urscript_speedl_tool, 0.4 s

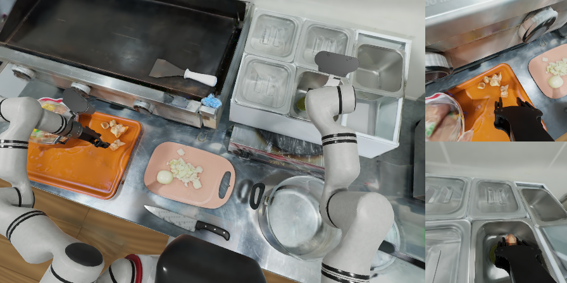R 353 653 415, 34 77 54, 91 -14 -38, 30. L -407 794 312, 15 98 16, 73 0 -68, 47. Camera 901, 0 93 36, 100 0 0

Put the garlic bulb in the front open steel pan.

speedl(in_tool([-0.006, -0.002, 0.014, 0.00, 0.00, 0.00]), a=5) # right
rq_move(159) # right
speedl(in_tool([-0.004, -0.005, 0.019, 0.01, -0.04, -0.04]), a=5) # left
rq_move(64) # left
